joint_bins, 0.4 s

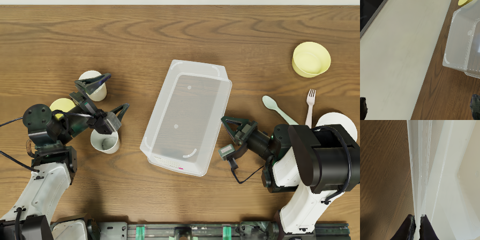R joints 3 112 11 80 -44 -111, 312 -123 62, 65 71 -26, 11 26 96, 7. L joints 10 73 24 43 58 60, 334 166 217, 68 -73 -8, -48 -35 -80, 92. Camera 35 16 889, 32 -1 -95, 0 -100 1

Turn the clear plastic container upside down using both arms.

127 131 128 122 130 119 1 125 51 125 28 94 104 254
